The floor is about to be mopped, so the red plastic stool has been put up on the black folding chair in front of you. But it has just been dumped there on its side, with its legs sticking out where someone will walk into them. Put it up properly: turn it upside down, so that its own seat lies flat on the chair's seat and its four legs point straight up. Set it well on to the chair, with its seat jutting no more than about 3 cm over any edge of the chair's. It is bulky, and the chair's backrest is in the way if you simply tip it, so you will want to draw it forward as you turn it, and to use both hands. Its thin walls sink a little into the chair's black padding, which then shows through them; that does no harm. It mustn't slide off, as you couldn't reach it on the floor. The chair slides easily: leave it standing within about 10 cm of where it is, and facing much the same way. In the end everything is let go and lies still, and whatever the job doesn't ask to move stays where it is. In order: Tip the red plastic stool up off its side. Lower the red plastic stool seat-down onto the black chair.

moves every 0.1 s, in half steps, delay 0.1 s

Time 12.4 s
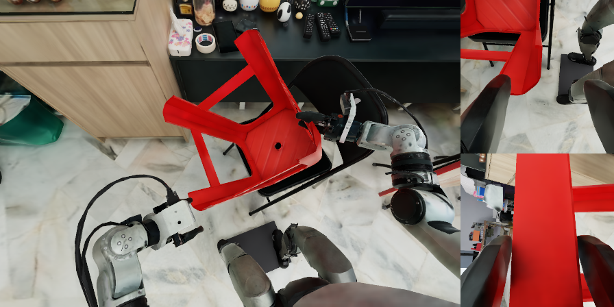C569 R545622321414530541539591515047e587597261 L480630261558574533542507410059e475587204

R498504499 L505508504
L502502505
R499500502 L504504506
R500502500 L506504507
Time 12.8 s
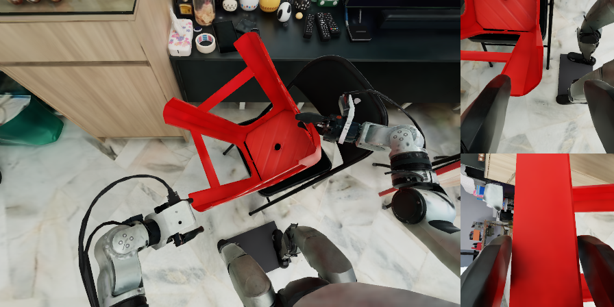C569 R545623321414530541539591515047e587596261 L481631261558574533542507410059e475586205

L506504507
R500502500 L504506506
R500504500 L506506507
R498506499 L506508507e497492507
